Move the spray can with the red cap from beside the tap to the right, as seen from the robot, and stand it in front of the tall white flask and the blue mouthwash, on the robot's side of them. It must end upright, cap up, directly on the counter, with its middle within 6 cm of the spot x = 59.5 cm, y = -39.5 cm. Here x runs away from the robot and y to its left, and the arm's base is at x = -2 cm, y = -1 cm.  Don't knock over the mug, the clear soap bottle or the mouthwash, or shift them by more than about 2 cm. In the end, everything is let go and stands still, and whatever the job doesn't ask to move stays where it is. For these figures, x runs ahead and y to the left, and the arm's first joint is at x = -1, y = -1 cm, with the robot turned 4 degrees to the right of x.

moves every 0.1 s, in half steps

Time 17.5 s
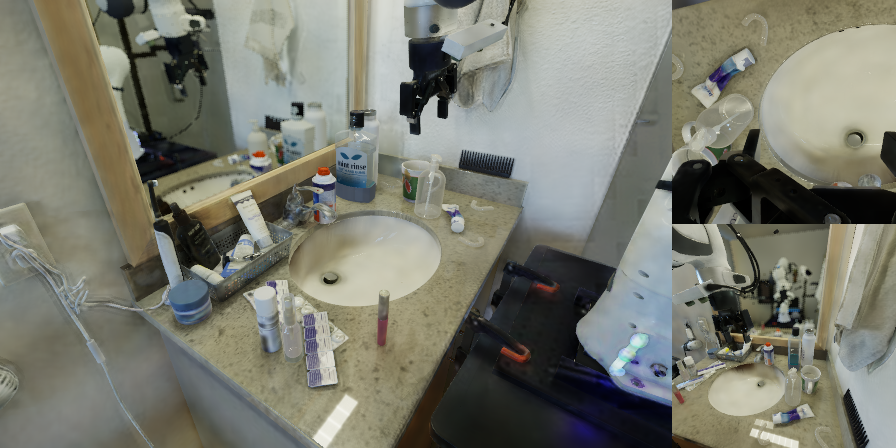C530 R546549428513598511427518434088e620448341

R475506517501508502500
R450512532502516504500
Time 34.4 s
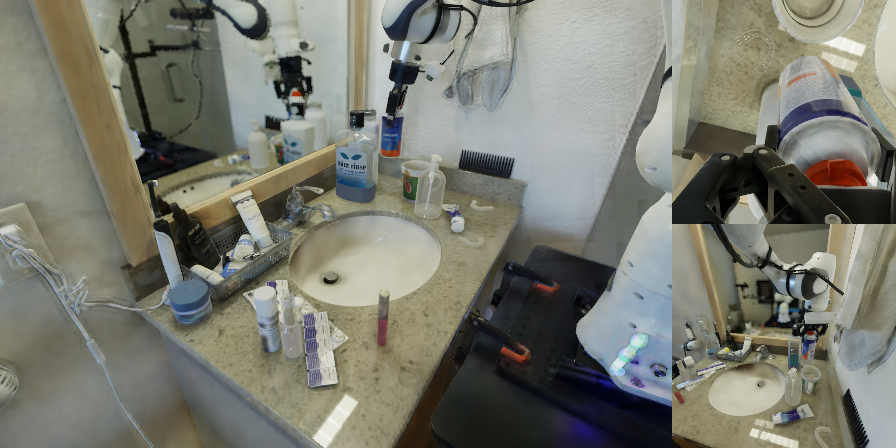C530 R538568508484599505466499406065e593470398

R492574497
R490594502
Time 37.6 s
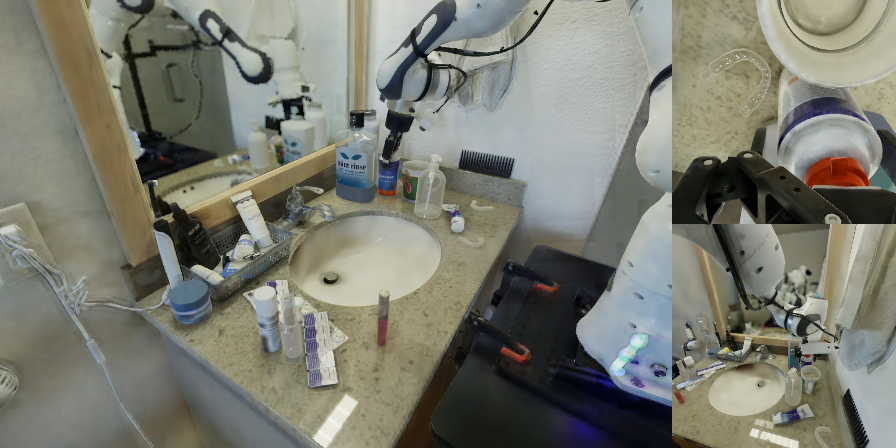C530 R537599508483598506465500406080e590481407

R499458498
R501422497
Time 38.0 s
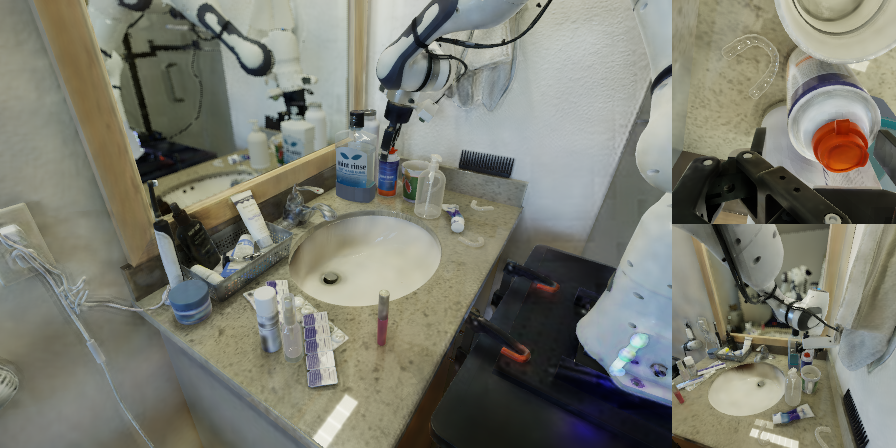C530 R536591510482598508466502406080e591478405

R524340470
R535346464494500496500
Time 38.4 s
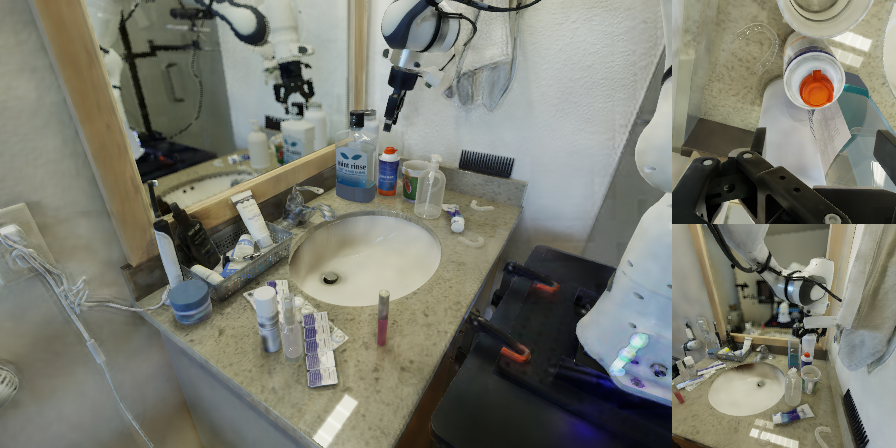C530 R537568509482598508467501406080e594470398

R534452468494502496500
R525486472494502496500
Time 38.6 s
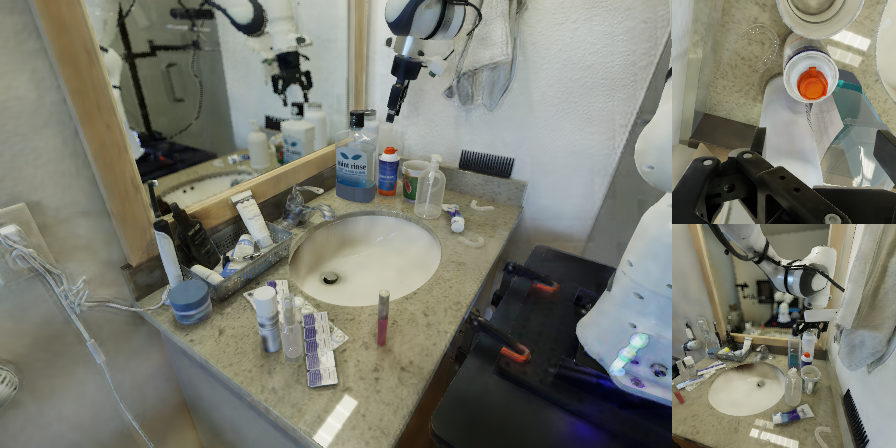C530 R538564508481598508467501406080e595468396

R521504474494502496500
R520506476494502496500
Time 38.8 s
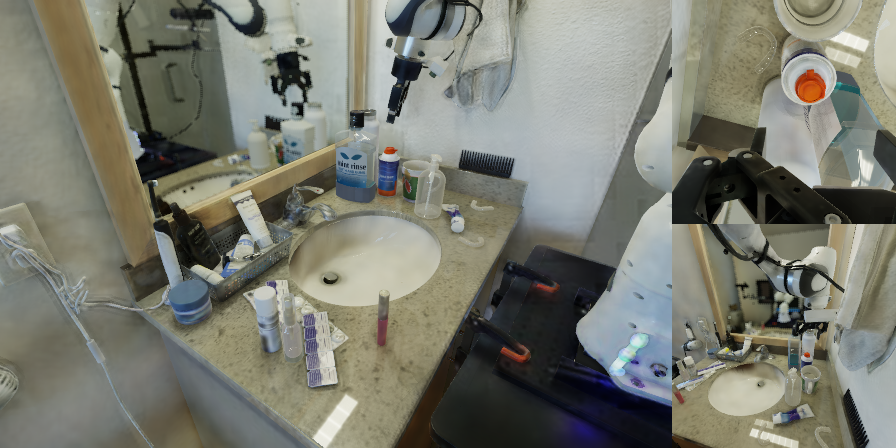C530 R539565507482598507467501406080e595467396

R519502479496502495500
R516498482
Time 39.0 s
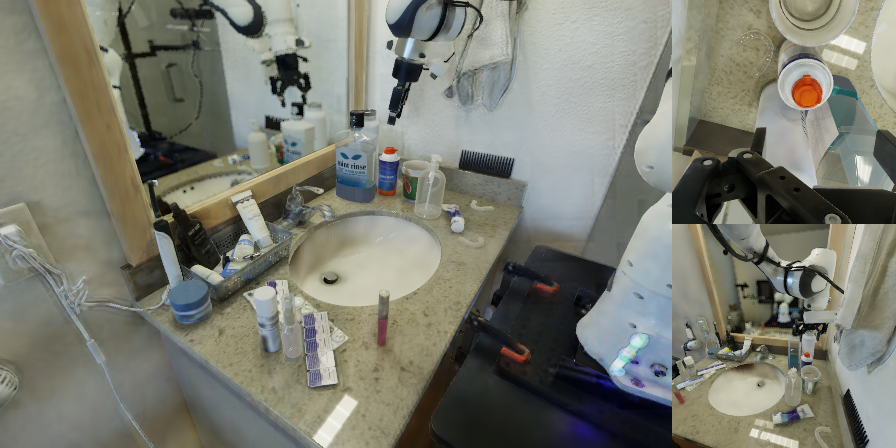C530 R539566506482598506467500406080e595467396

R514494487
R510492492
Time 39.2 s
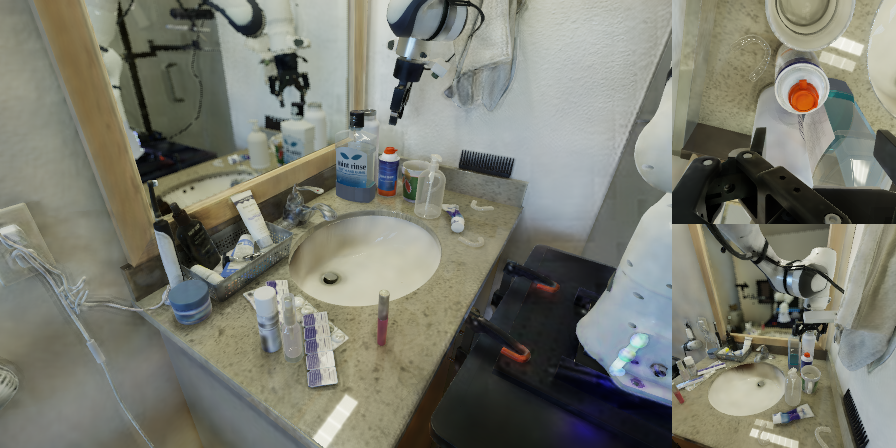C530 R540565505483598506467500406080e595467395

R507494495
R504498498
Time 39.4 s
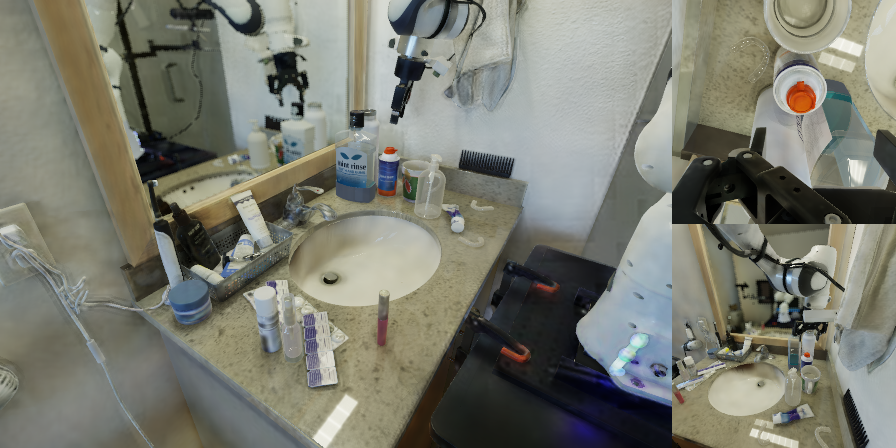C530 R541564505483598506466500406080e596466394

hold
R499504503
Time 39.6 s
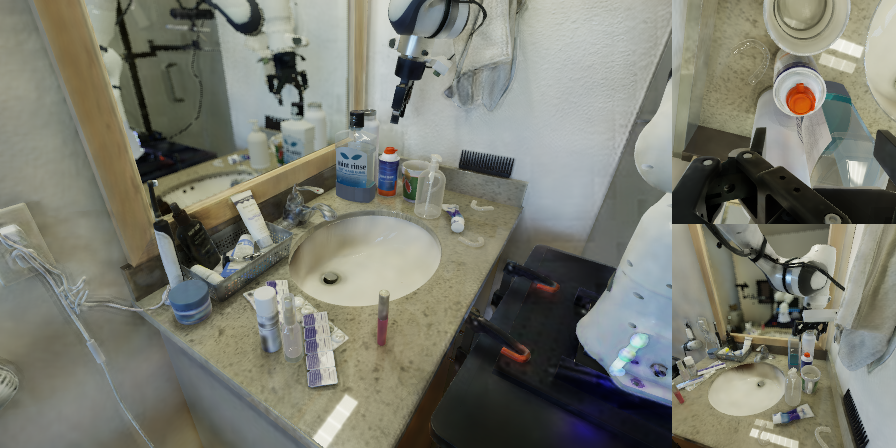C530 R541564504484598506466500406080e596466394

R497504503
R497502503
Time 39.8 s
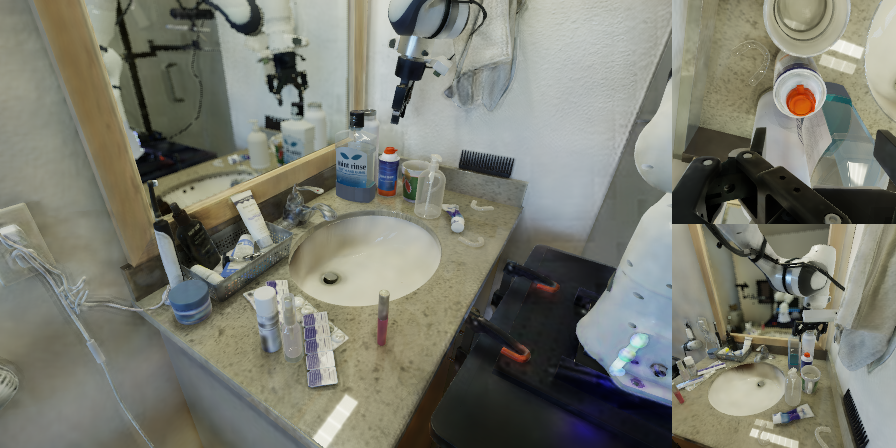C530 R541565504484599506466500406080e596466394

R495502504
R495502504
R495502504
R495502504
R495502504
R497502503
R498502505
R498502505
R498502505
R498502505
R498500505
R498500505
R498500505
R498500505
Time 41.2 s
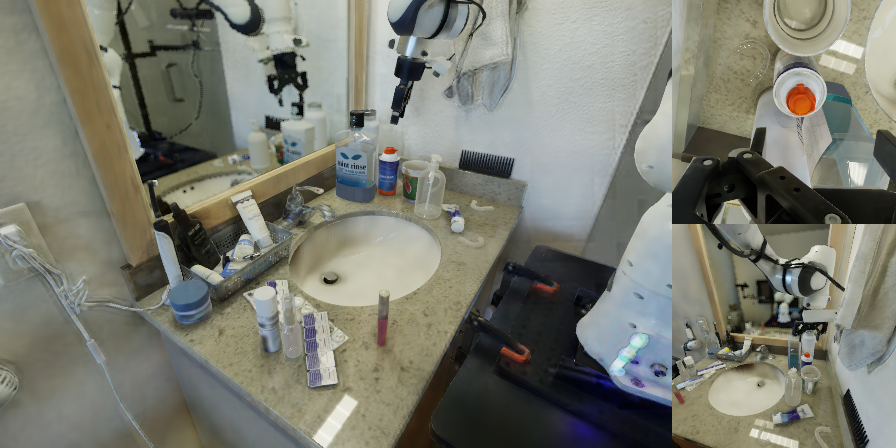C530 R541565504484599506466500406080e596466394

hold
hold
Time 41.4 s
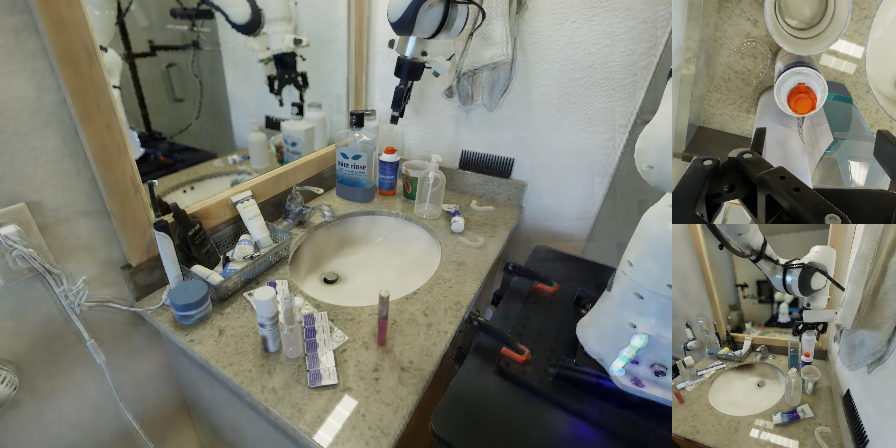C530 R541565505484599506466500406080e596466395

hold
hold
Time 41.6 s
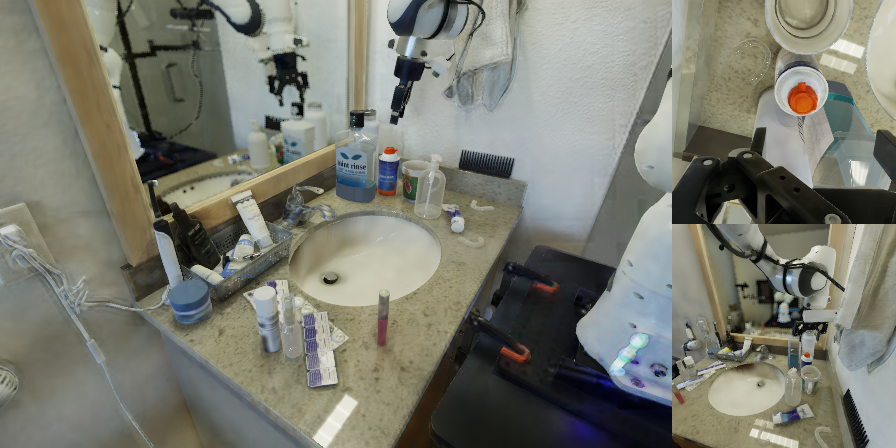C530 R541565505484598506466500406080e596466395

hold
hold
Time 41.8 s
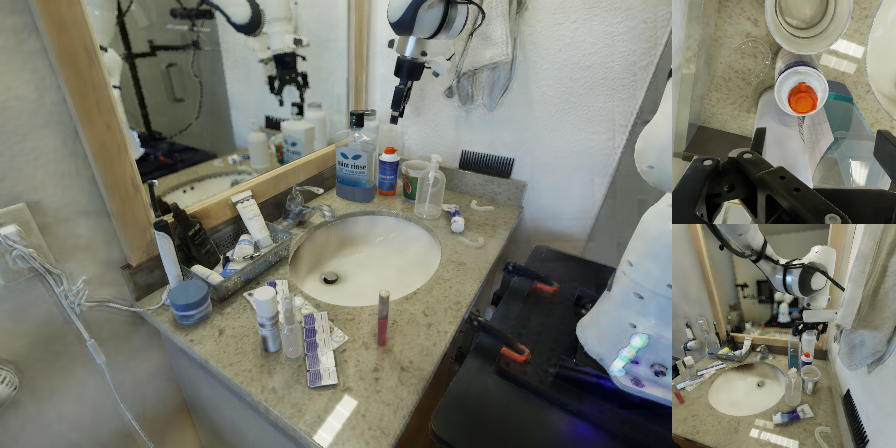C530 R541565505484598506466500406080e596466395

done
